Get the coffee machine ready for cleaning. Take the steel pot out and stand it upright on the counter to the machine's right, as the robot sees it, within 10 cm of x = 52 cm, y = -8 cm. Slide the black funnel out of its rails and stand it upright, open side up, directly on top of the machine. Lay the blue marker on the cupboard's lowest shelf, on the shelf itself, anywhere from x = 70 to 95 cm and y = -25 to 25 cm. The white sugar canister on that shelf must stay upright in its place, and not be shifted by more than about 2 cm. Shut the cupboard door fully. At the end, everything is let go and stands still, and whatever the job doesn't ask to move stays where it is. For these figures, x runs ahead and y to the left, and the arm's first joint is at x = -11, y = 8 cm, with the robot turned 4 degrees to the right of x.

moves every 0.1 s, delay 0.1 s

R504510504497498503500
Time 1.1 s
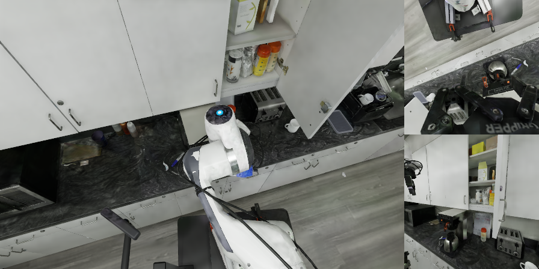C557 R522687343516598509403514518088e545639224

R508521508493496507500
R515540517487492514490
R520555525482489520490
R522569531480488525485
R522576534479488528494
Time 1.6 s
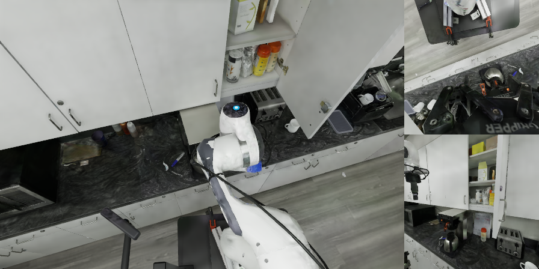C557 R529700347501600495400502509078e548634233

R520579536482489530488
R518579537484491531494
R516579539489494532488
R516579540493496533494
R515575541497500532490
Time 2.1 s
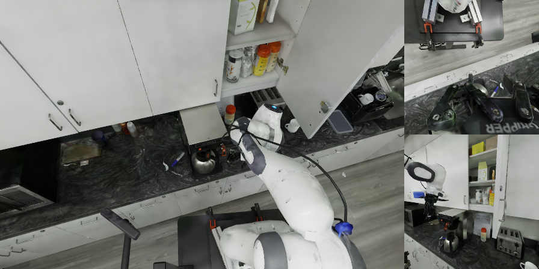C557 R536727356467592477406467502062e551624259

R515572542500502531495
R514569542503505530490
R514568542505506529495
R514568541507508528492
R514566538508509528500
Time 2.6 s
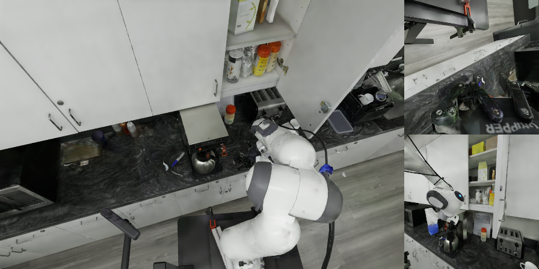C557 R540752367432571482427432506049e552625296

R513564537509510529493
R513562536510511530500
R510561538510511530491
R507561540509510529494
R500561547509508529494
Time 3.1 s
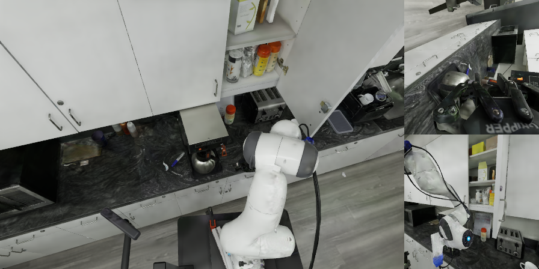C557 R543776378409541503459409507036e559647332

R494560553509506528500
R483557562507503526500
R475554569506500524500
R471546570505497520500
R469539569504496517500
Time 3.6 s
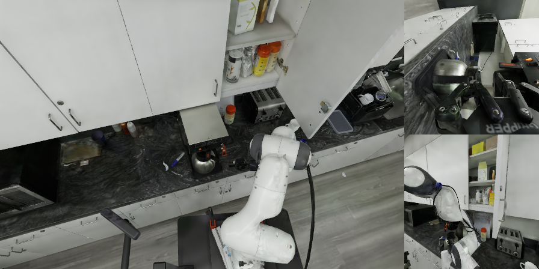C557 R538795393402515511485401503036e571676348

R477528558502496513500
R485519547501496510500
R496510532500498507500
R503503521500499505500
R506498514500500504500
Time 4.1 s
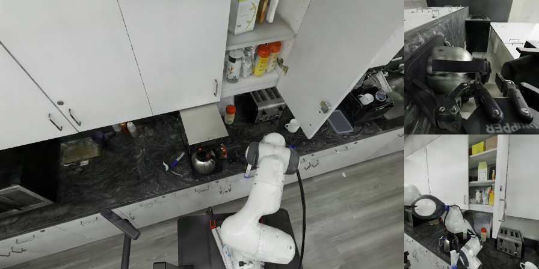C557 R528806409400504506496400499036e572699353

R506495510499501504500
R505494509499501503500
R504494508499501503500
R503495506
R502497504
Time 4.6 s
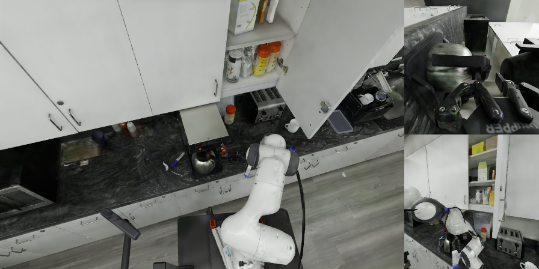C557 R529805411400501506499400499036e573701352

hold
hold
hold
hold
hold
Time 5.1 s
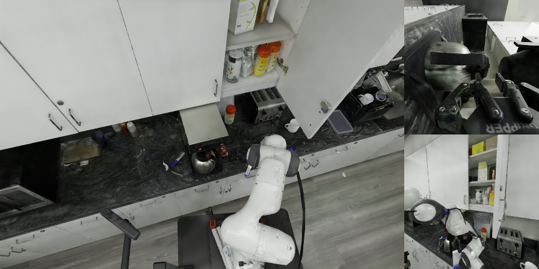C557 R529805412400500507500400499036e573702352

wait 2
R491501501500498500500
R483501503500496500500
R477502504500496500500
R473504502500495499500
R472506500500496498500
R472507500500497498500
R475507500500499497500
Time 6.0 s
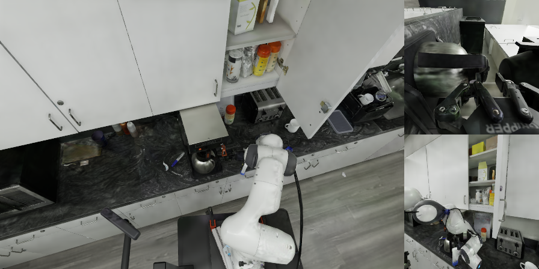C557 R521804413400497502503400499036e570703353

R477507501500500497500
R486507500499501496500
R494507499499501496500
R498507498499501497465
R499506497499501497465
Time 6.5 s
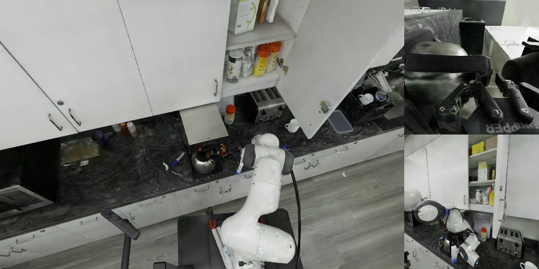C557 R516804414400498501502400499034e568703354

R499506497499501497467
R499502497500501498477
R499498498500500499487
R499498498500500499487
R499498498500500499487
R499498498
R499498498
R499498498
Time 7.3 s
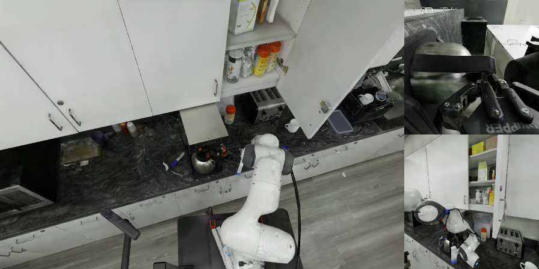C557 R516806414400499502501400500013e568703354

R499498498
R498489498
R499480499
R499473499
R500466500
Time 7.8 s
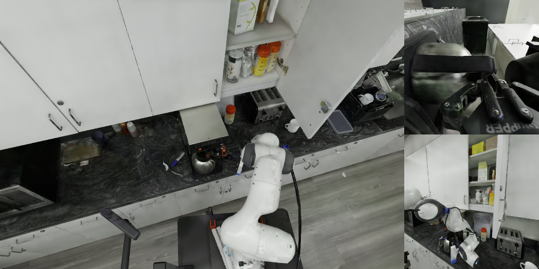C557 R516806413400502503498400501013e567700354

R500468500
R501472500502499503490
R501478500502499503490
R501482500502499503490
R501485500502499503490
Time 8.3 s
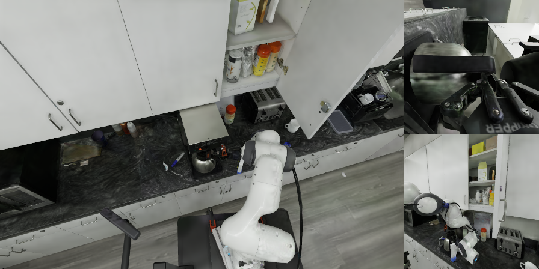C557 R516801413400503503497400501013e567695354

R500485501502499503490
R500485502502499503490
R500487501502499504490
R500490500501499503490
R501495499
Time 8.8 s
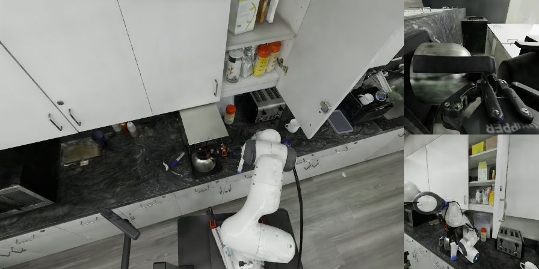C557 R516798414400502503498400500013e567693354

R501499499
hold
R502501500
R502501500
hold
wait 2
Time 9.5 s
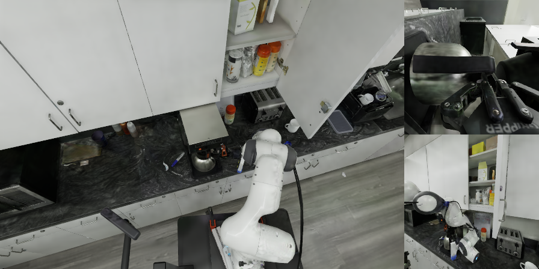C557 R516797413400501502499400500013e567693354

hold
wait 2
R508501501500506501490
R517501502500512501490
R535501504500523501490
R551500508500533500490
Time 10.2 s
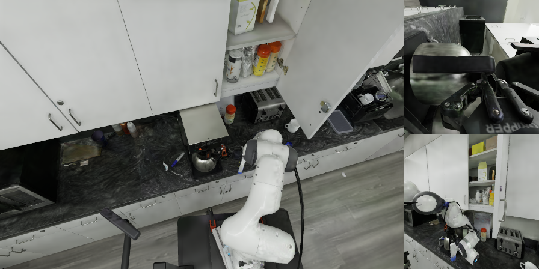C557 R518798413400500506500400500013e569693353

R564498510500539498490
R571496510499541497490
R573494511498536497490
R571493512498530497490
R568494515498521497490
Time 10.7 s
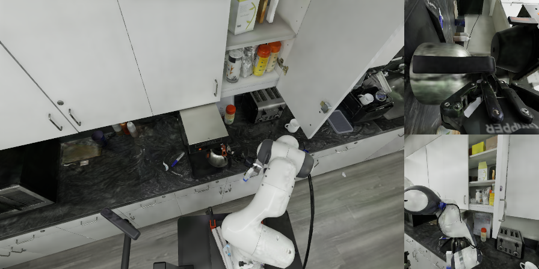C557 R545798416414497552503400498013e582688347

R567496519498516496490
R562498520497511496490
R560501522497508497490
R548509521496506498490
R537517519496504499490
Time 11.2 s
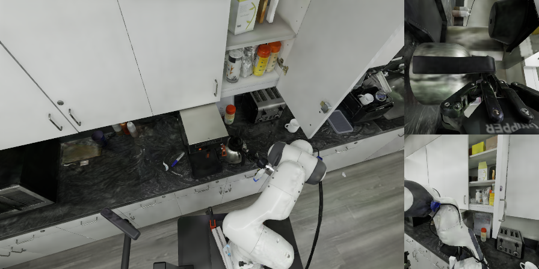C557 R568796420423498564500400497013e590688342

R522529515496502499490
R512539512496501500490
R506540510496501500490
R505537509497501500490
R505531510497501500490
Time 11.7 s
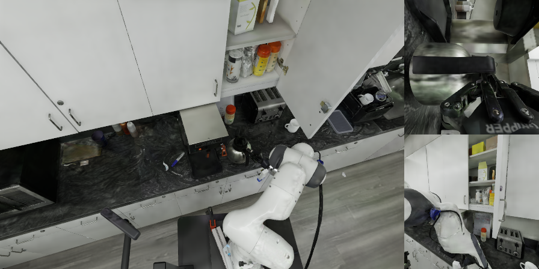C557 R572804421424499565500400498013e592694341

R506526511
R506519512
R506513511
R506509511498501499520
R506507510498501500520
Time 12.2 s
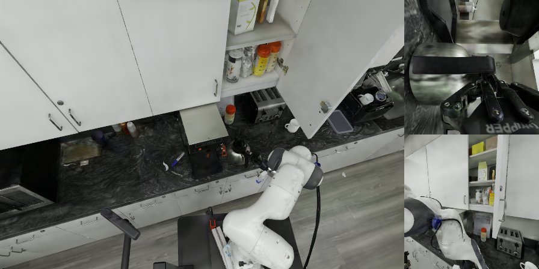C557 R572809421424499565500400498013e593699342

R505507510497501500520
R505511507496501499511
R504513505496501499500
R502514503496501498500
R501513502497501498500
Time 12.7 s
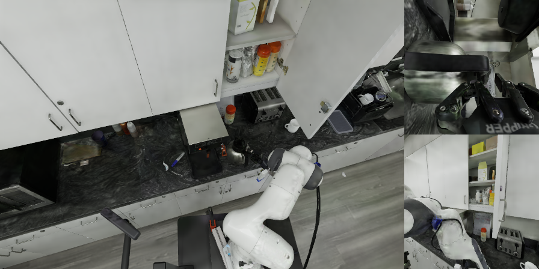C557 R573808423424498566501400498033e593700342

R500510501497500498500
R499510499498500498500
R499509498
R498507498
R498505498
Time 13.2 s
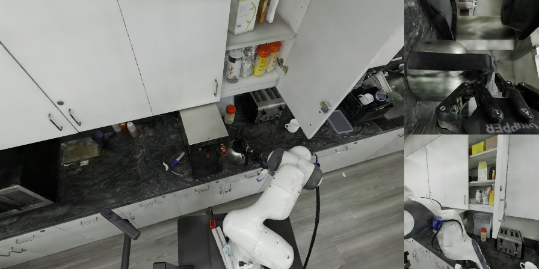C557 R574810424425500566500400499033e593701342

R499502499
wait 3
R510499493
R521498487
R532496481
R538492475500499501500
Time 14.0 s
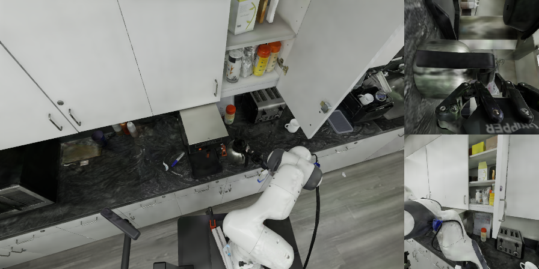C557 R577812422425502567498400501033e594701341

R532481473498498505500
R524471473495497508500
R508457473491495511500
R496443473487494514500
R478438471482494516500
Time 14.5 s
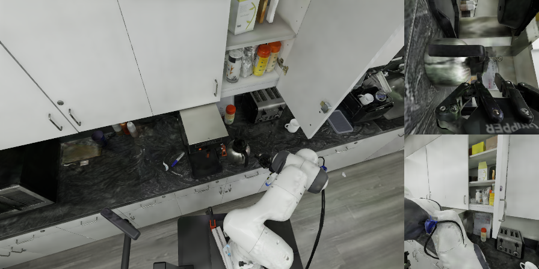C557 R586807415424502564504400507033e596697338

R465438468479494518500
R445443464475494519500
R429448460472494521500
R416452459468493522500
R410454458465491522500
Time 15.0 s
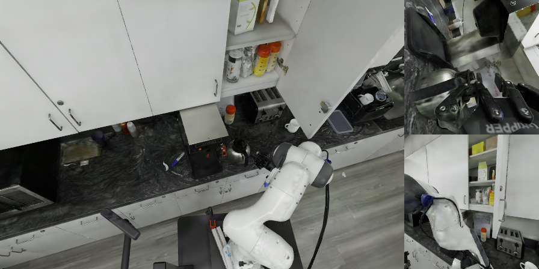C557 R573793409419501559522408532033e592682339

R414459463462487519500
R421463468461483515500
R434469477462478511500
R445474483463474508500
R452479488464472507500
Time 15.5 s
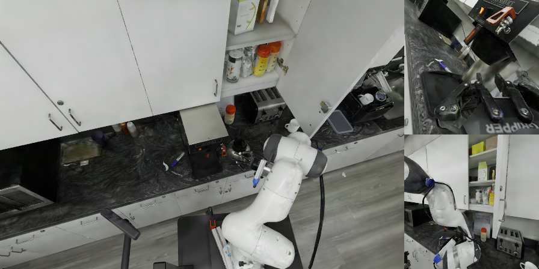C557 R541783400407505537527441576033e579669341

R457483492465470506500
R459487494465470506500
R460488495465469506500
R465491496466470506500
R469495497467471505500
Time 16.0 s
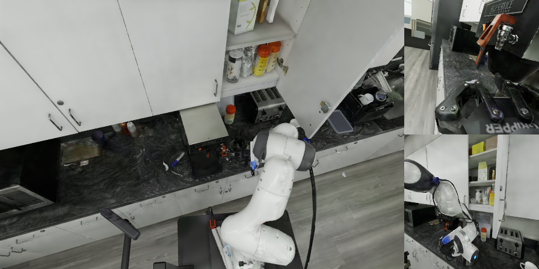C557 R525778400400507499498479598033e570669346

R480498497473476503495
R488500498479481502495
R498499496486488502500
R503497495491493502500
R506496494494495503500
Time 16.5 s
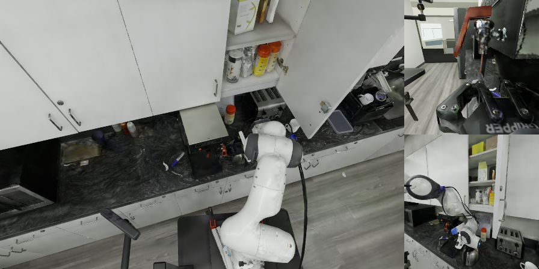C557 R517779401402505479479501598028e566677350

R507494493496496503500
R507493493496497503500
R506492493496497503500
R506493495497498502500
R504495497
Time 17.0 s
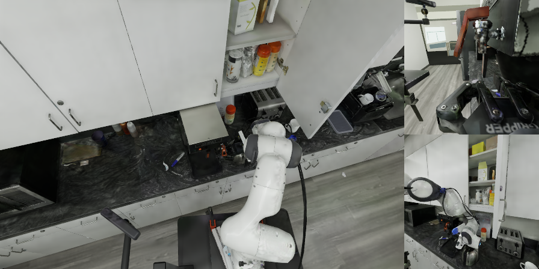C557 R518778400403502475475505597028e566679351

R502497499
hold
R498500500
R498500500
hold
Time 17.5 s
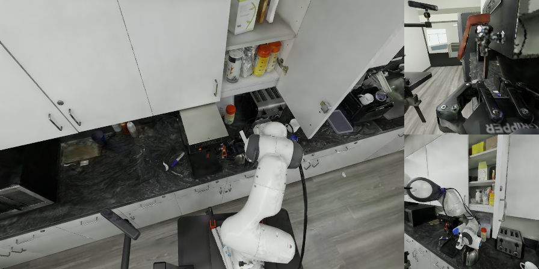C557 R519777399403501475475505597028e567679351

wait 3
R490501499
R481501497
R472501495
R466503493
R465504492
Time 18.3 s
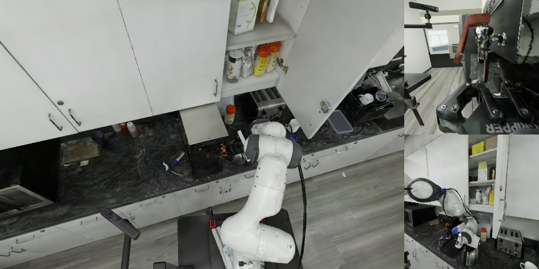C557 R514777398404500473473505596028e566679351

R465503492500502498500
R477501494501503498500
R489500497501503498500
R496498499502504497472
R499498500502504497472
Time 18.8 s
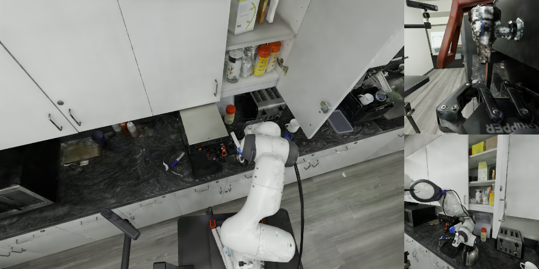C557 R506778397404499471471506596026e563679352

R499498500502504497474
R499497499502504498485
R498497498501504498491
R498497498501504498491
R498497498501503498491
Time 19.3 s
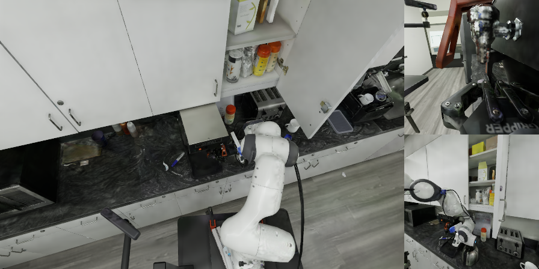C557 R506778398404500473473506596010e563678352

R499497497
R498498496
R497499497
R497499497
R501499489
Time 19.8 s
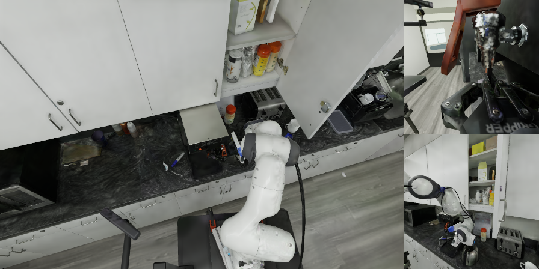C557 R507778397403502475476506597010e562675351

R505500482
R509500473
R511500467
R512499464
R513498462
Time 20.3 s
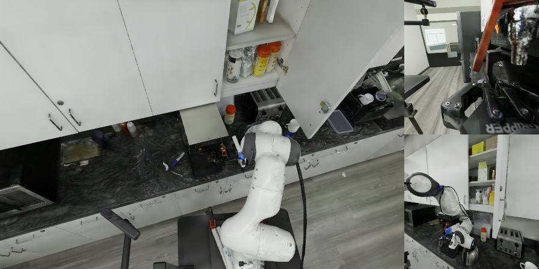C557 R508778389403502476476505597010e562672349

R514498462
R514499462
R514500462
R513501461
R513502461
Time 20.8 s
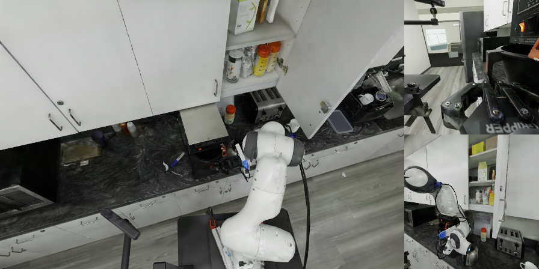C557 R511779377403502476476505597010e563668347

R512503460
R510503456
R507501453
R504499449
R502498446
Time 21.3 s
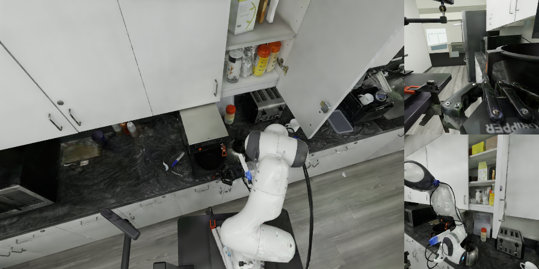C557 R514780361403502476476506597010e564665345

R501497445
R501496444
R501496452
R502495460
R503495476
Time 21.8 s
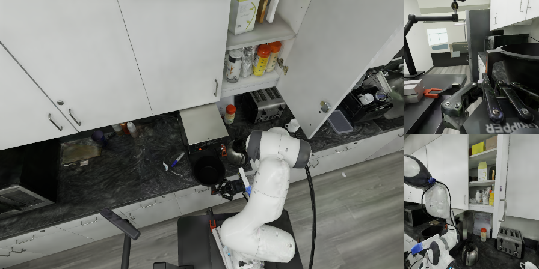C557 R512781339403502476476506597010e565661343

R504496488
R505497497
R506497501
R506498502
R506498502
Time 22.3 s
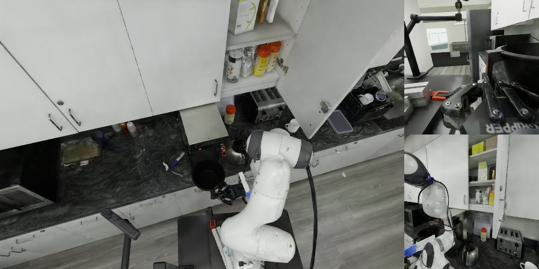C557 R512780336403502476476506597010e565660342

R505499502
R503500503
R501500504
R500501503
R499501502
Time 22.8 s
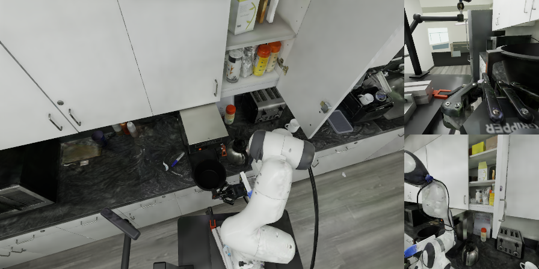C557 R513779336403502475475504597010e566659341

R499502501
R499502500
hold
R500502499
R500502499
